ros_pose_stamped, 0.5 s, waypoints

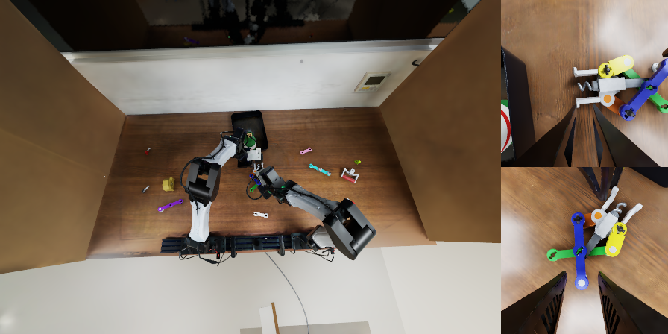R 261 -41 49, 36 25 -90, 59 -81 1, 43. L 389 14 33, -8 -48 -87, -100 6 6, 22. Camera 28 26 910, 37 0 -93, -4 -100 -1
right_pose: {position: {x: 0.2605, y: -0.0406, z: 0.0486}, orientation: {x: -0.926, y: -0.304, z: -0.214, w: 0.066}}
right_gripper: {position: 0.0429}
left_pose: {position: {x: 0.3886, y: 0.0142, z: 0.0326}, orientation: {x: 0.670, y: -0.699, z: 0.149, w: 0.201}}
left_gripper: {position: 0.0220}

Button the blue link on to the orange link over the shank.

right_pose: {position: {x: 0.2543, y: -0.0482, z: 0.0873}, orientation: {x: -0.933, y: -0.287, z: -0.208, w: 0.063}}
right_gripper: {position: 0.0426}
left_pose: {position: {x: 0.3993, y: 0.0232, z: 0.0613}, orientation: {x: 0.665, y: -0.701, z: 0.171, w: 0.192}}
left_gripper: {position: 0.0226}
